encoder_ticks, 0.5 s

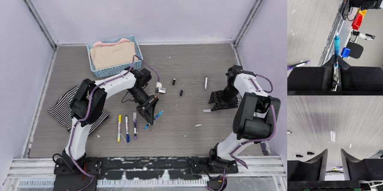R joints -15 95 63 -58 -2 71, 272 -335 68, 0 3 -100, -100 -8 0, 37. L joints -40 124 93 -68 60 10, 176 -30 118, -61 -61 -50, -35 -37 86, 8. Camera -159 -9 949, 49 1 -87, 0 -100 -2
1877,3134,2761,1385,2028,2853,37,1592,3458,3107,1275,2729,2159,8

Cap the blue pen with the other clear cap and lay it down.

1864,3139,2720,1432,2050,2868,38,1592,3459,3107,1275,2729,2159,0
